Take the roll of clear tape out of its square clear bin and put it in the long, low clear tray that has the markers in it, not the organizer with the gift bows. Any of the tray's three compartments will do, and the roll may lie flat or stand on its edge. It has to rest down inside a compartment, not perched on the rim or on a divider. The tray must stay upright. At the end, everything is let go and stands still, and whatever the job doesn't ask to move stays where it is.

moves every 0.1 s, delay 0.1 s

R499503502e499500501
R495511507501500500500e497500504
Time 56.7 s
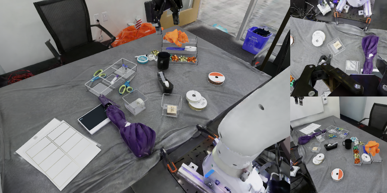C546 R520576402524595480429503430088e575511321

R489523515503500500500e493500509
R482539523505501500500e489500514
R476554530507501500500e485500519
R472567533509501499500e481501524
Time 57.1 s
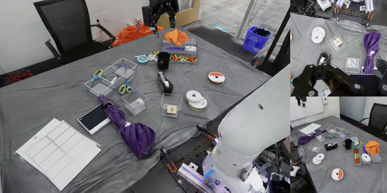C546 R517583406523596482429504430088e573511323

R470577534510501499500e478502527
R468584532511500500500e475503529
R468588529511500501500e473505530
R469591524511499502500e472507530
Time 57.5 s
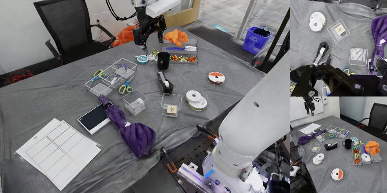C546 R508605415521597491429509430088e566512330

R471591517510499503500e472508530
R473589510509499504500e472510529
R476584503509498504500e473511527
R478578497508498505500e474511525
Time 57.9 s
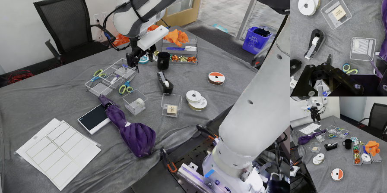C546 R499633420517598500430512430088e558514340

R481570492507498505500e476511522
R485560490505498505500e479511518
R489549490504499505500e482510515
R492536492504499504500e486508511
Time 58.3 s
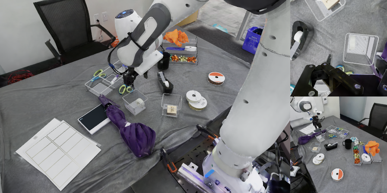C546 R492655417512599505431512429088e551518347

R495523495503500503500e491505506
R498511499503500502500e496502502
R500503501
R501499503
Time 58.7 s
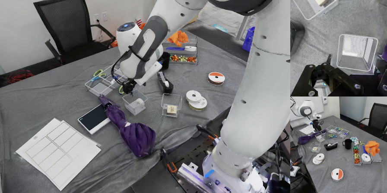C546 R491663415509599506431511428088e548520349

R501498502
R501498502
R501498502
R501499501
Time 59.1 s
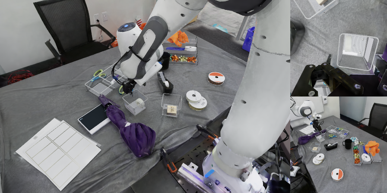C546 R491663415508599507431511428088e548520349

hold
hold
R501498499
R501498500
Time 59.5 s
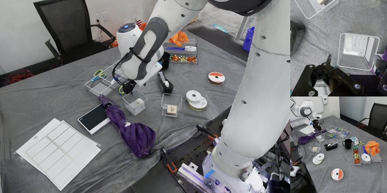C546 R491663416509599508431512429088e548520349

R501498500
R501498500
R501498499
hold
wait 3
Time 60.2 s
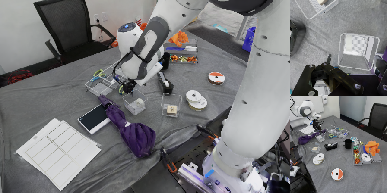C546 R491663415508599509431512429088e548519349

hold
hold
R500505501500500500460
R500509501500500500460
R501515501500500500460
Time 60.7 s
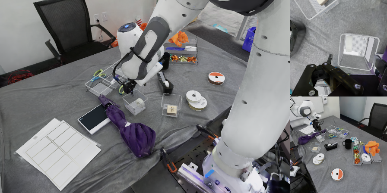C546 R491663415508599509431512429080e548519349

R501520502500500500460
R500525503500500500470
R500528504500500500481
R500529506499500500491
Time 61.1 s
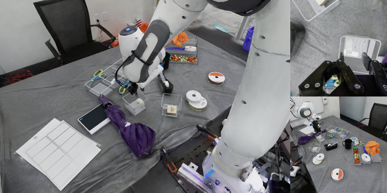C546 R492666415508599509431512428039e547520350

R500529507
R501527509
R501525510
R500522511
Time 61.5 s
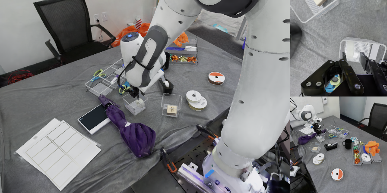C546 R493672415508599508431512428035e544522353

R499520511
R498517511
R497516510
R497515510
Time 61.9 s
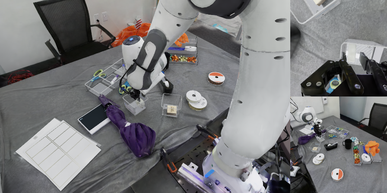C546 R494675415508599508431512428035e543524355

R497515509
R497514509
R497514509
R497514509
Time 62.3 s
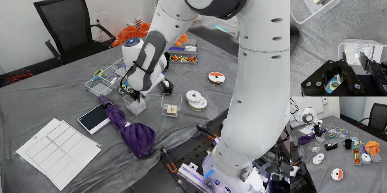C546 R494677416508599508432511428035e542525356

R497514509
R496516507
R495517506
R493519504
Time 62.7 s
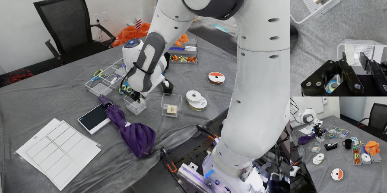C546 R494679416508599508432511428035e541526357

R492520503
R492517503
R492514504
R493511506501501499465
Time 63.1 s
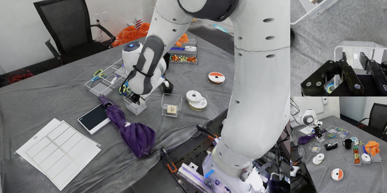C546 R494682415508599508432511428035e539527359

R494508507501501500465
R495508507501501500468
R496507506500501500479
R493504504500501500481
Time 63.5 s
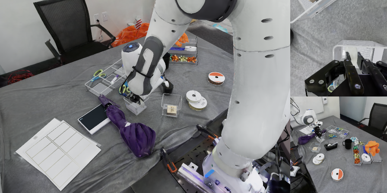C546 R493682415508599509431512428020e538528359

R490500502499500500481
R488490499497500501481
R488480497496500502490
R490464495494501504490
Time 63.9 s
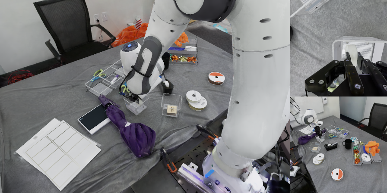C546 R490681416507599509431511428019e539528359

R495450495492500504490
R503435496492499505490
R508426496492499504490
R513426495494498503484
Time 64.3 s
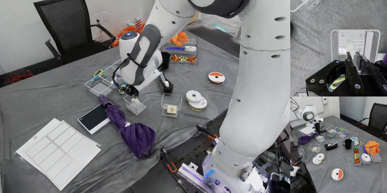C546 R487670417503600505429505429013e544524355

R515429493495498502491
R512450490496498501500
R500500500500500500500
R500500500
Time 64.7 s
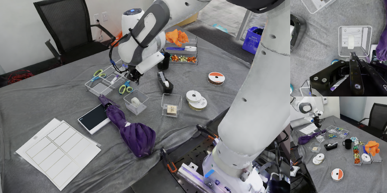C546 R489652419501600504429503429000e552517347

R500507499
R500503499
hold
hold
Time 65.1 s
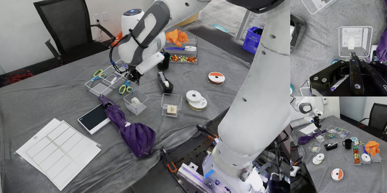C546 R490653419501600503429503429000e552517347

R495506501499499501537
R491513501498498501537
R488525501497497501534
R486535501496496501524
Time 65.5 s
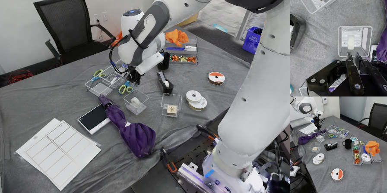C546 R489655419501600503430503429018e551518348

R487541502496496501514
R489543503496496501505
R491540504497497502500
R493536504498497502500
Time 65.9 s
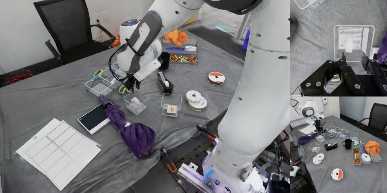C546 R486665419501600501431501428037e547522354

R495530503499497501500
R496526502
R497522503
R498520503
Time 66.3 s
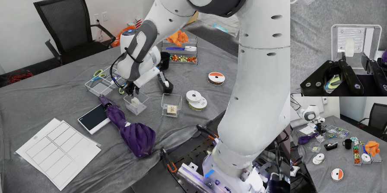C546 R485674419500600500431500427037e543526360

R498518503
R499517503
R499516504
R499515504
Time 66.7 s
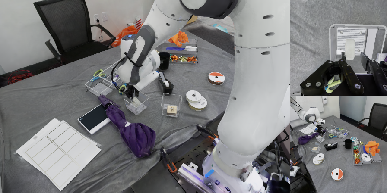C546 R485679418500600500432500427037e541529362

R500513504
R500511504
R500509503
R501507503
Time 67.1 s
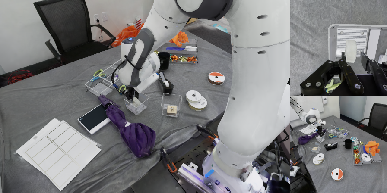C546 R485682419500600500432500427037e539530364

R501505503500500500463
R501503503500500500463
R500502503500499500466
R500501502500499501477
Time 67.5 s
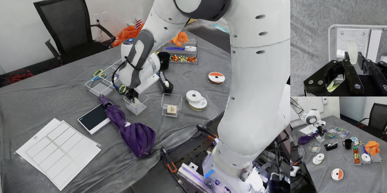C546 R485683419500600500432500427022e539531365

R504497496500499500481
R508494490500499500481
R511484486500499500481
R513473482
R513457483
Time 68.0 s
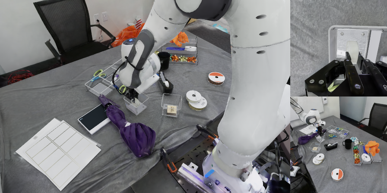C546 R486682418500600500432500427019e540530364

R511443484
R508431488
R506424491
R503425495
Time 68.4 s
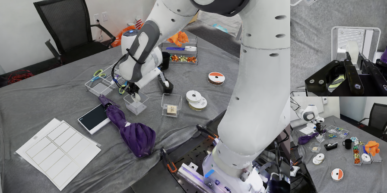C546 R486670418500600502432501426019e545524357

R502430498497500500490
R502451497496499500490
R502471494496499500490
R503488492496499500490
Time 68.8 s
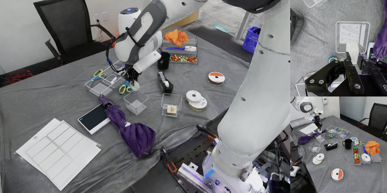C546 R486652420500600503432502427019e551518348

R503496490496499500490
R502497490496499500490
R502497490496499500490
R502497492497499501490
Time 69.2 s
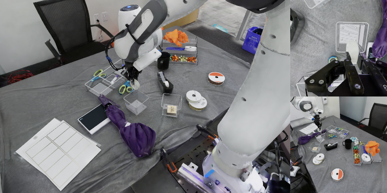C546 R486651419500600502432501427019e552517347

R501496495
R502496498
R502496498
R502498498
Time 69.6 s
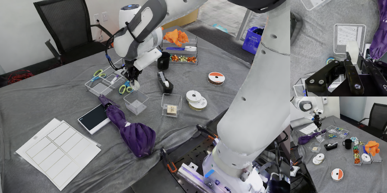C546 R486650418499600499432499426019e553517347

R501499498
R501501498
hold
hold
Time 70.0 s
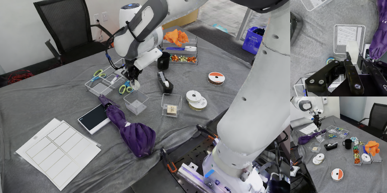C546 R486649418500600499432499426019e553517346

hold
hold
R499500502
R499500502
R499500502
R499500502
R499500502
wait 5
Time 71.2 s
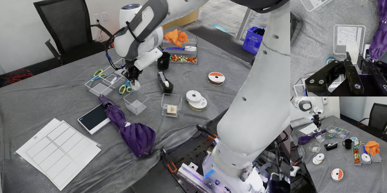C546 R486650418499600499432499426019e553517346

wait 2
R497501502e497502503
R488500508e493505508
R475500517499499500490e485510516
R459501527e475517526
R444505534498498500490e464526536
R433510539497498499490e454535544
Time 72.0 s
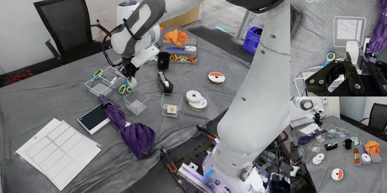C546 R481647422497600501433499426019e551519348

R427515542496497498490e447544547
R423520543496497497490e442552547
R422525542497497496490e440559544
R424528538498497496490e441563540
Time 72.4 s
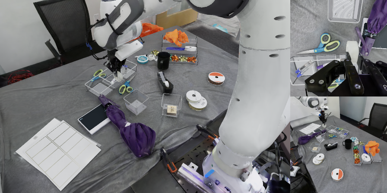C546 R462648433496600500435497424019e540527358

R429530533498497496490e443565533
R437530527499498495490e448564527
R446527521499498495490e455560520
R456524515500499496490e463552515
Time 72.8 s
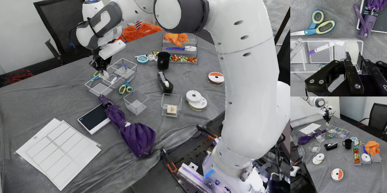C546 R443654441496600500438498421019e527540366

R469519511500500496490e472541510
R482514507500500496490e481529506
R491509505499501496490
R496507503499501496490
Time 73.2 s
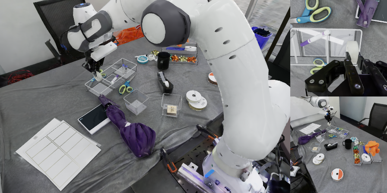C546 R434657444497600500440498420019e521550369

R498506502499501496490
R499506500500501497490
R500507499500501497490
R500507499500501497490
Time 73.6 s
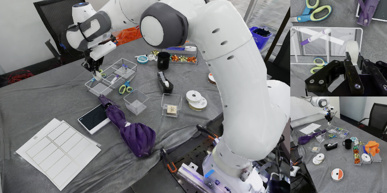C546 R433657444498600500440499420019e520551370

R499505499
R499503501
hold
R501499502
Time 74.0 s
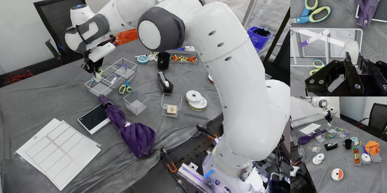C546 R433659444500600499439500420019e519553370

R502499501
R502499500
R502499499
R502499499
R502499499
R502499499
R502499499
R502499499
R502499499
hold
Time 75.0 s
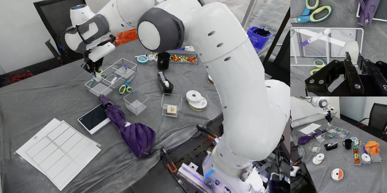C546 R433659444500600500439500421019e518553370

hold
hold
hold
hold
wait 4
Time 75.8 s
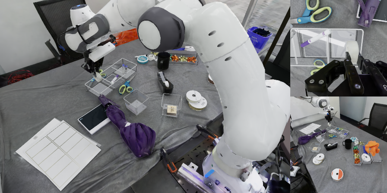C546 R434659444501600500439500421019e519553370

hold
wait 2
R496510508
R494519515
R491532520
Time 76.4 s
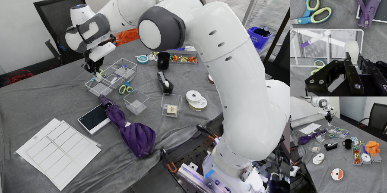C546 R434659444501600500439500421019e519553370

R487543524
R485549521
R485551517
R485546514
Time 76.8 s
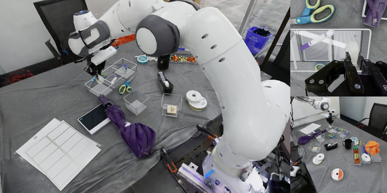C546 R434668447502600499438500422019e517560373

R486540512
R487532511
R488526510
R489521509
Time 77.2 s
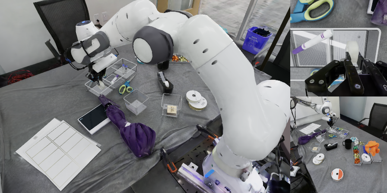C546 R434679448502600498438500422019e515567375

R489518509
R490514509
R490512509
R491511508501498502523
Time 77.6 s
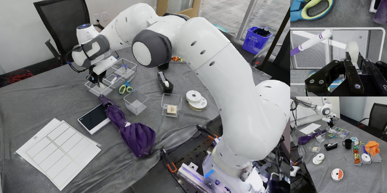C546 R433682448502600498438500422019e514569375

R491510508501498502523
R491508508501498502523
R491507508501498502514
R493502506
